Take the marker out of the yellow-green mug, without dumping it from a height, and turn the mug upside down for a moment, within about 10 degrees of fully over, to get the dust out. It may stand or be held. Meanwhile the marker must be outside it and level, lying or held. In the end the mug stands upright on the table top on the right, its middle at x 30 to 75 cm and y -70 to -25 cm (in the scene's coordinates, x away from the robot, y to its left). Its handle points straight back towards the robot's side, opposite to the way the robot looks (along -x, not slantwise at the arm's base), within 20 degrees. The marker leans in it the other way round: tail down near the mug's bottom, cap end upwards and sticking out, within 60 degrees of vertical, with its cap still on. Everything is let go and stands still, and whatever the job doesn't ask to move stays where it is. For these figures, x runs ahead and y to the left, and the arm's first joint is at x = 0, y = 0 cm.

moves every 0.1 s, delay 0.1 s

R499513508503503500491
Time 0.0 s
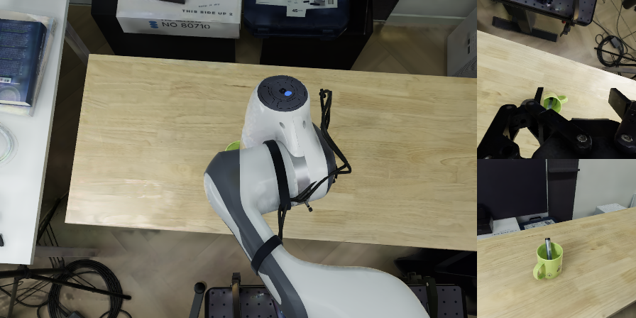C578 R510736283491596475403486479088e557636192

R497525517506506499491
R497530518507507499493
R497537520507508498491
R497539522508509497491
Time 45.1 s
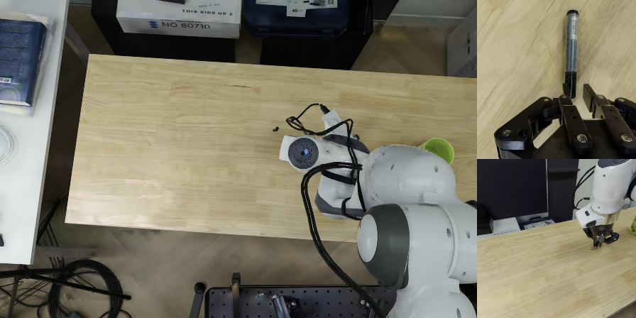C578 R565830319531593517549500413021e574672254

R499509503500500500484
R500510500499500500490
R500510499499500500491
R500510499499500500491
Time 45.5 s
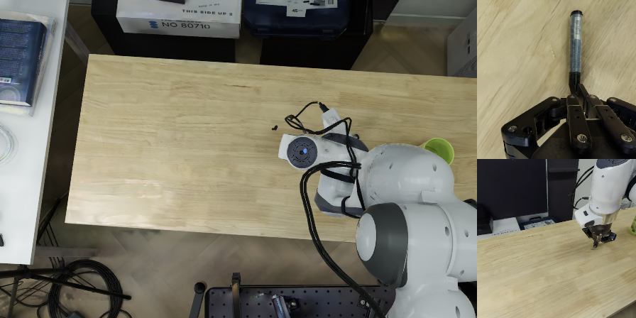C578 R565830320531593518549500413009e573673254

R500510499
R500510499
R500510499
R500510499
R501492499499501501491
R501474499
R503451498498504503491
R505431496496505504500
R510416492495507506500
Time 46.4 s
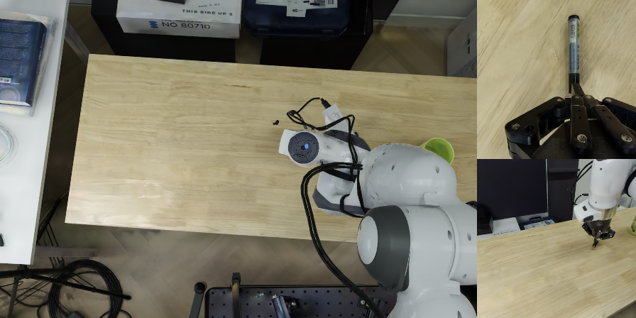C578 R564825322530594517546502411000e574670252

R511432486496505503500
R500500500500500500500
R500500500500500500500
R495510499
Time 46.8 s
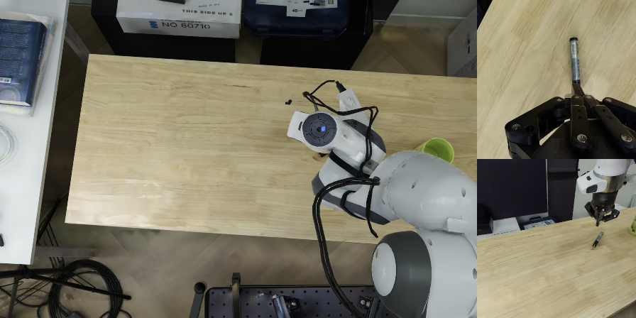C578 R566810325527595517542504409000e575661244

R497503501
R500498502
R500497500
R500498499
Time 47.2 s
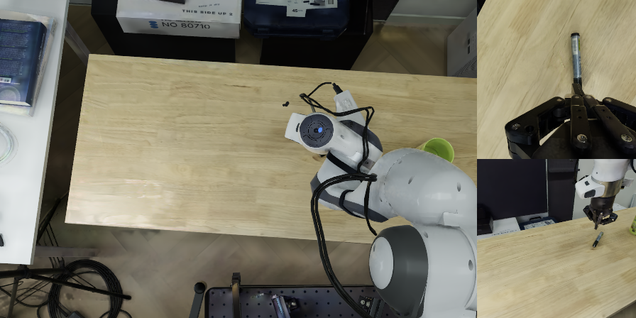C578 R565812326526595517542504409000e575662246

R500498498
R500498498
R500498499
R500498499
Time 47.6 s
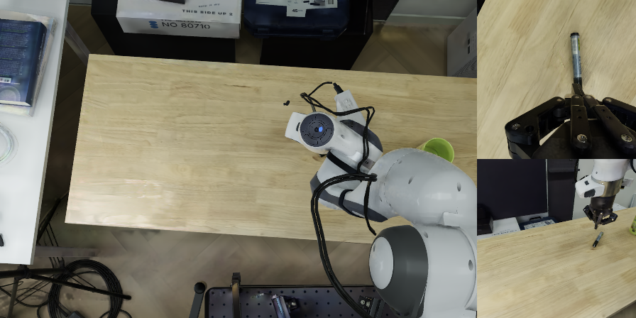C578 R565812326526595516541504409000e575662246

R500498499
R500498499
R500498499
R500498499
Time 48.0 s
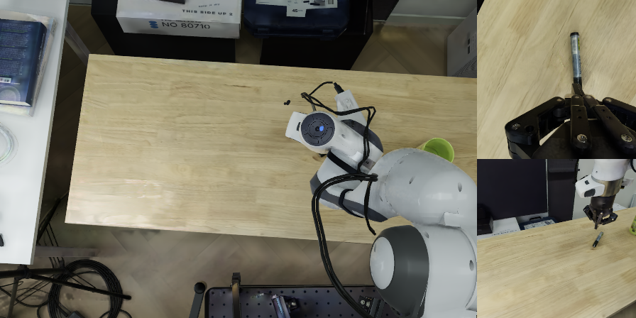C578 R565812326525595516541504409000e575662246

R500498499
hold
hold
R500513494500497497540
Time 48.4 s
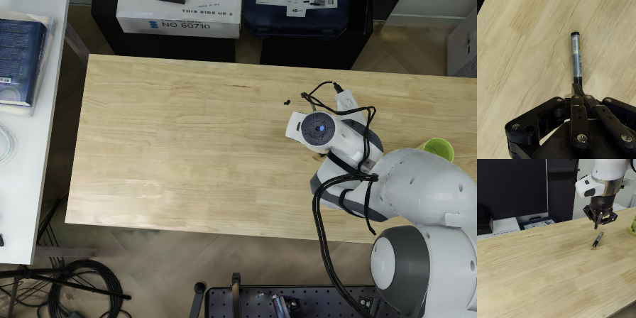C578 R565812326525595516541504409000e575662246

R500527489499493495540
R500531488499493495540
R499539489500494495537
R498542493500496496528
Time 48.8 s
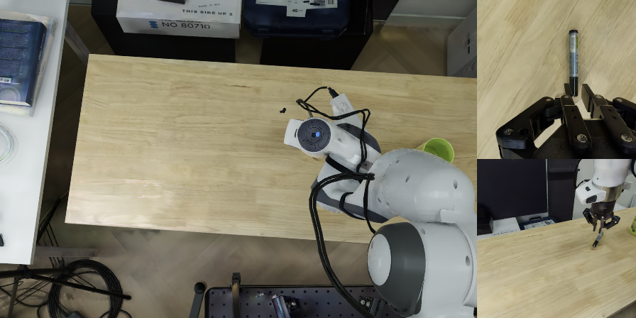C578 R565816323528595516547501412026e575664247

R498540497501497497518
R498536503502499498509
R499530506
R500525508
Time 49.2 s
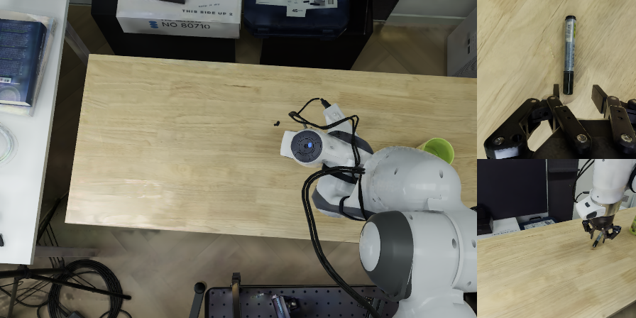C578 R565825319530594516551498414049e573669252

R500520508
R500517508
R500515507
R500514506
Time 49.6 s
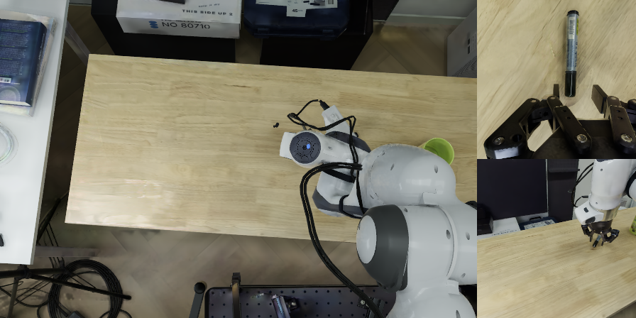C578 R565828320530594516551498414049e573672253

R500513506
R499511505
R499510505502500500460
R500510505502500500460
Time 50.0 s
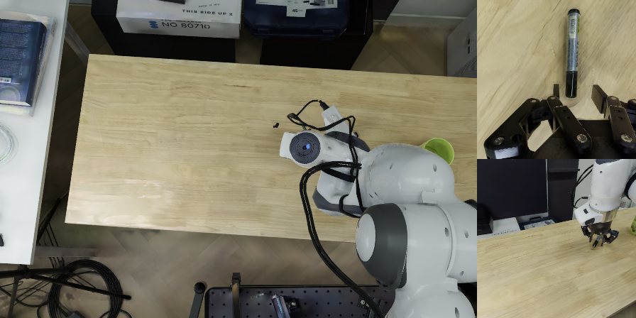C578 R565829320530594516551498414047e573673254

R500510505502500499460
R500509504502501499464
R499507503501501500474
R499504502501500500484
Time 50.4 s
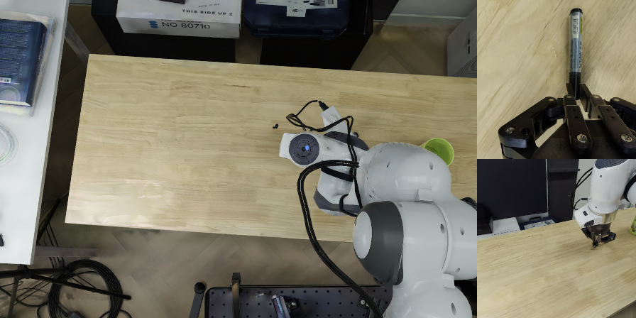C578 R565831321530594517551499414016e572674255

R499504501500500500485
R499504500500500501485
R500503500500500501485
R500503500
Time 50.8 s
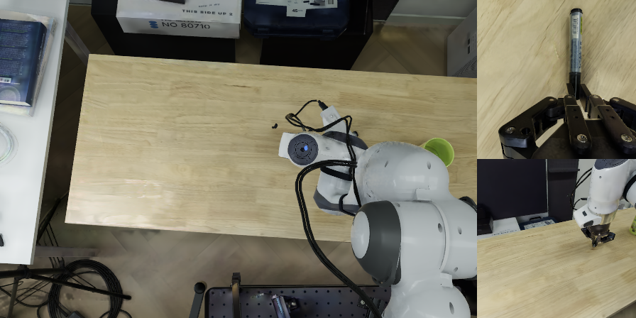C578 R565831321530594518551500414015e572674255

R500503499
R500503499
R500503499
R500485499499501501490
R501468499
R503445498498504503490
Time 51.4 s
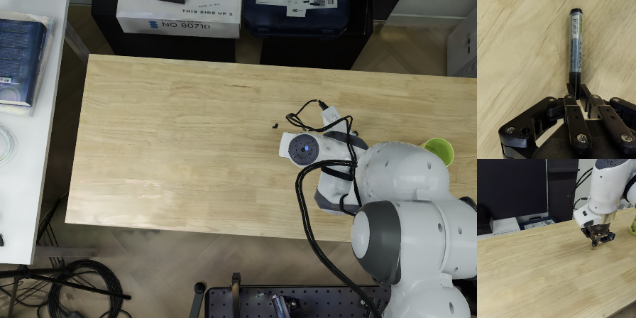C578 R565830322530594518550501413015e572672254

R507424497497505504490
R512410491495507505490
R514427484495505502490
R516428478494506502490
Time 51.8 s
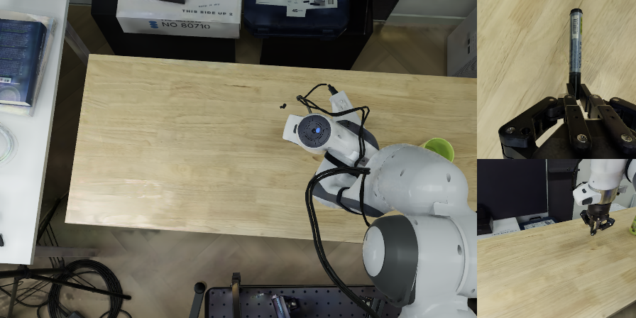C578 R564815327524596516544504410015e574665248

R519432473492509504490
R524429473491511507490
R539432474491514510490
R552438473492515511490
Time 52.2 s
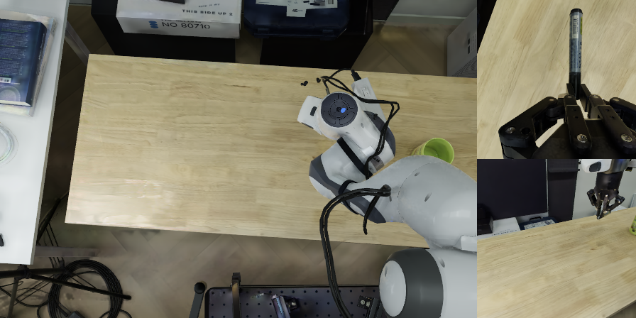C578 R569796327518598510532504405015e576655237

R555456472492514511490
R552472472493512511490
R544483474493510511490
R525489478494506508490
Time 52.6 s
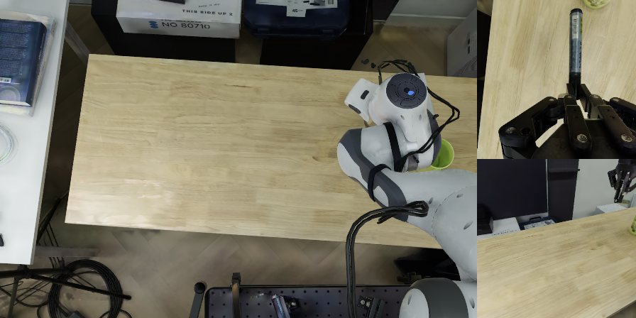C578 R588784325509600505514503401015e580649227

R524491482495506508490
R525492485496506509490
R532492486496507511490
R526494487496505509490
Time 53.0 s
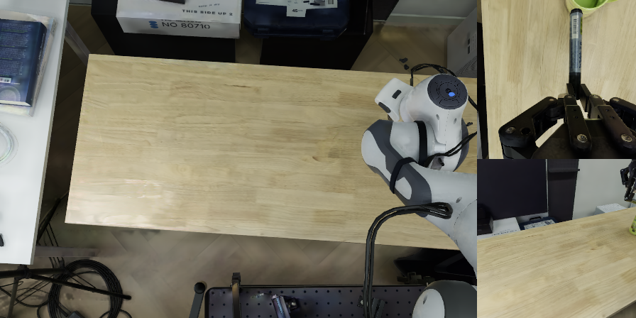C578 R598782322502600503504503400015e584649225

R528497489496505510490
R526499490497505510490
R526500492497505511490
R524500492497504510490
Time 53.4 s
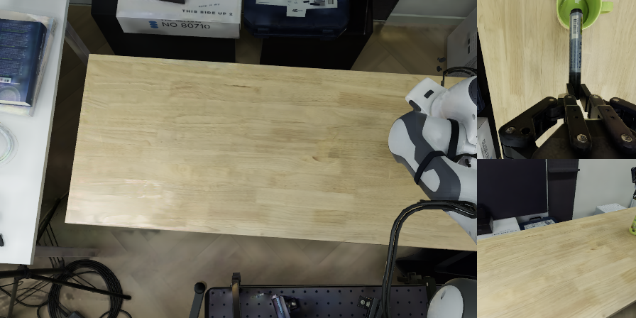C578 R610782321496600503494502400015e588650224

R513499493497502509490
R508499494498501508490
R504498494498500508490
R504498493498499507490
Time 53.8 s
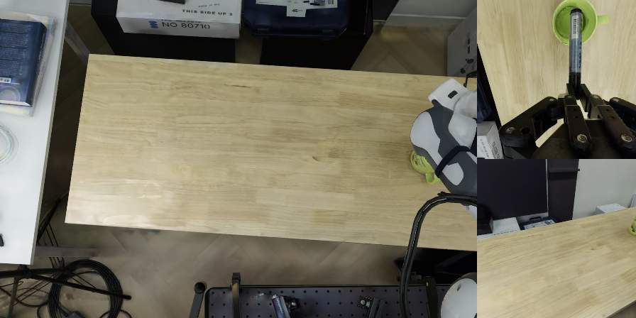C578 R618784320491600503487502401015e593653224

R503497493498499507490
R502497493498499506490
R501497493498499506490
R500497493498498506490
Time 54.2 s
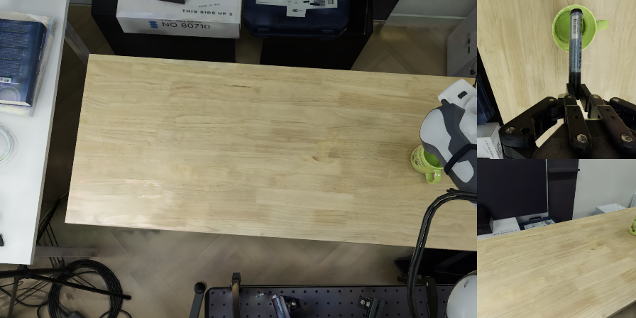C578 R622784320489599503485501401015e595654225

R500497493499498506490
R498497493499498506490
R496496493499498506490
R493495493498497506490
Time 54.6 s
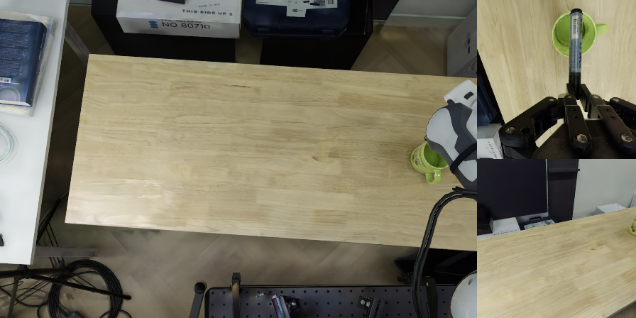C578 R624785320488599503483501401015e596655225

R492494494498496505490
R491494494498496505490
R491494494499496505490
R492494495499497504490
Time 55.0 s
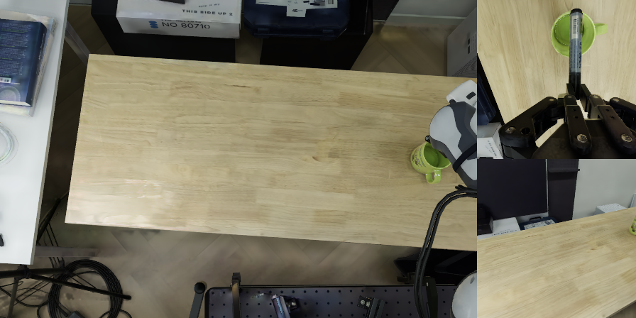C578 R624785320486599503484500401015e597655225

R494495495499498502490
R496496496
R498496497
R499497497
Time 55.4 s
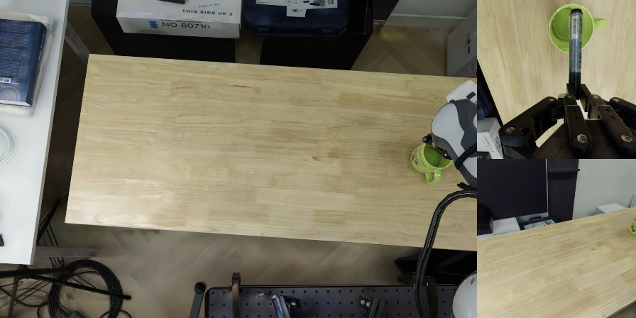C578 R622784319483599501486499401015e597655225

R500497497
R500498498
R499500498
R499501498
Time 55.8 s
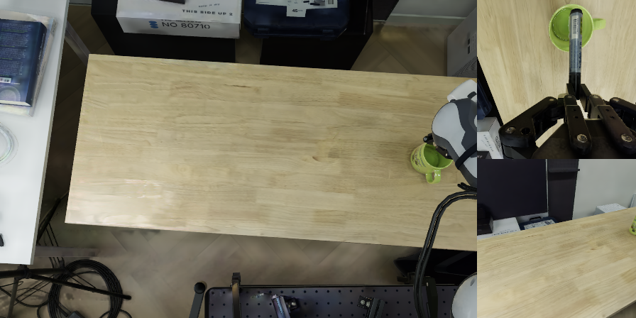C578 R623783319484599501486499401015e597654224

R499501498
R499501498
hold
hold
hold
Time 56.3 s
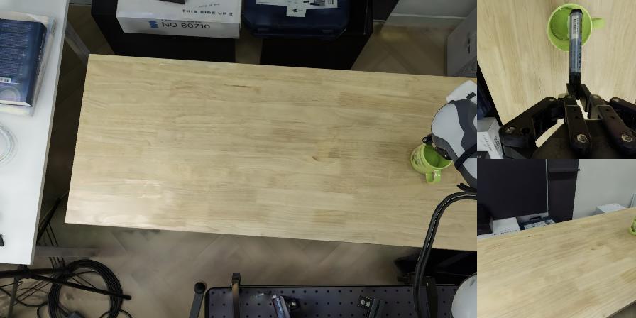C578 R622784318483599501486499401015e596654224

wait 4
R500498501502500506490
R498495502503500513490
R499494502503500519490
R501495502503499523490
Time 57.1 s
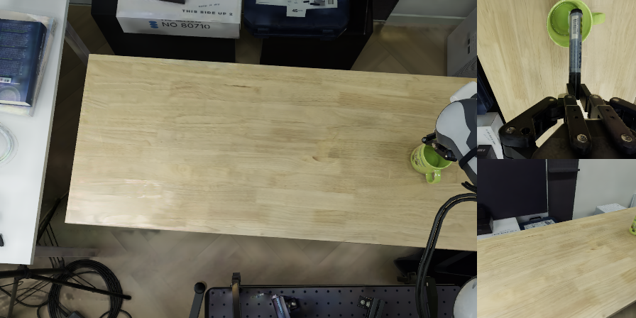C578 R621782318477597503485500401015e597654223

R505501506504499525490
R506508510504498526490
R511523511505498526490
R516536512505498526490
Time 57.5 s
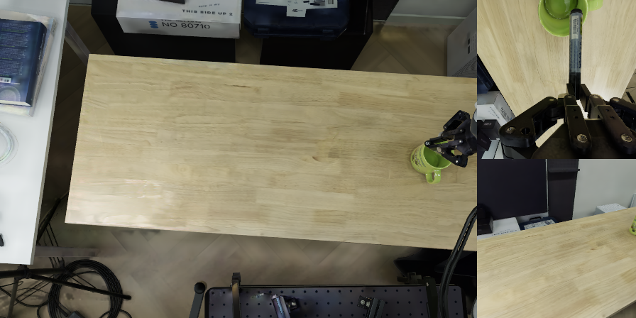C578 R622781315457590505484498401015e604658221

R514534513504498520490
R514538513503499516490
R513536512503499512490
R512533511502498510490
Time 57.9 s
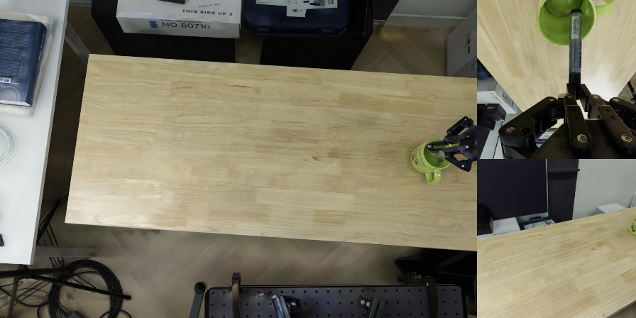C578 R626790315442581508484499401015e616669223

R512529508502498508490
R512526506501498506490
R511524504501498505490
R509522503501498504490
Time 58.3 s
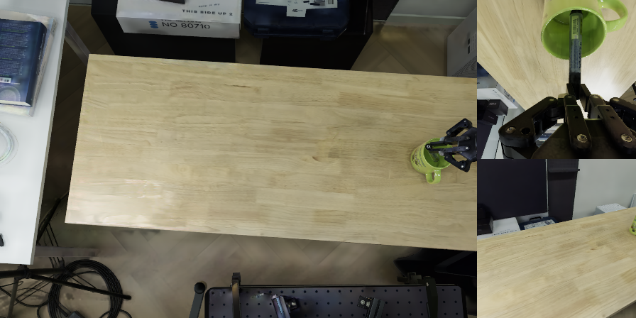C578 R628797317437577510484500401015e621677224

R508520502500498503490
R507518502500498503490
R507517501500498502490
R507518501500497502490
